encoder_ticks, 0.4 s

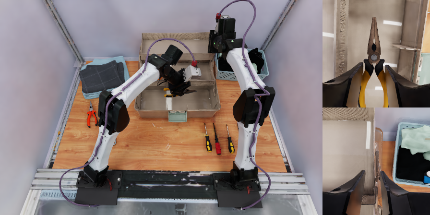R joints 9 128 129 -34 6 4, 606 -228 230, 84 1 -54, 2 -100 0, 26. L joints -37 131 129 -57 27 41, 391 -65 154, 7 -64 -77, -100 -8 -2, 38. Camera -114 12 854, 50 2 -86, 2 -100 -2
2149,3499,3519,1664,2119,2095,26,1622,3535,3515,1396,2359,2519,38

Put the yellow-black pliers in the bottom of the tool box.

2149,3499,3519,1664,2119,2095,26,1605,3561,3544,1407,2378,2527,22
